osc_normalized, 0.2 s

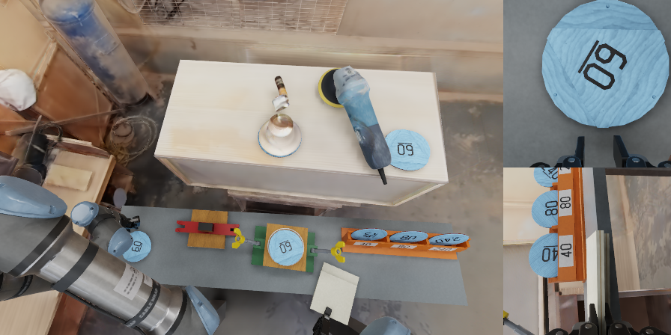R 114 -167 674, 90 -42 -10, -10 4 -99, 8. L 368 619 693, 0 -1 -100, -38 93 0, 30. Camera 252 84 1770, 35 5 -94, 6 -100 -3

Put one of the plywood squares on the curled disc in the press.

[0.000, -0.002, 0.046, 0.000, 0.000, 0.000, 1.00, 0.000, 0.000, 0.000, 0.000, 0.000, 0.000, 0.31]
